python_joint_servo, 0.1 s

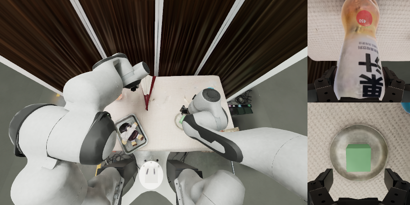R joints 50 -14 -53 -158 -22 147 5, 386 -247 132, 0 -1 -100, -56 -83 1, 70. L joints -21 30 9 -108 46 112 1, 581 272 140, -5 75 -66, -100 -6 1, 60. Camera 182 -19 861, 38 0 -92, 2 -100 1
right.servo_j([0.878, -0.253, -0.932, -2.752, -0.383, 2.561, 0.092])
right.gripper.move(0.070)
left.servo_j([-0.371, 0.519, 0.149, -1.892, 0.799, 1.948, 0.018])
left.gripper.move(0.060)

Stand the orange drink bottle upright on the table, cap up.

left.servo_j([-0.378, 0.538, 0.158, -1.870, 0.813, 1.933, -0.004])
left.gripper.move(0.020)
